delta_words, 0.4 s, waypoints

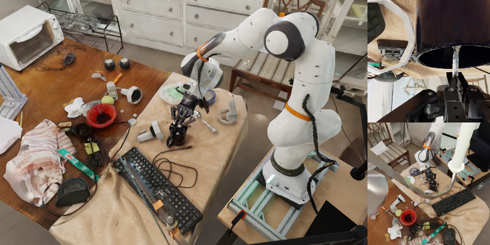R -40 1023 768, -48 58 -65, 80 0 -60, 7. Camera 1139, 0 79 62, 100 0 0

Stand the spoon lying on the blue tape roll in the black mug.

R down 2 away 2 tipaway 1 ccw 1 open 18
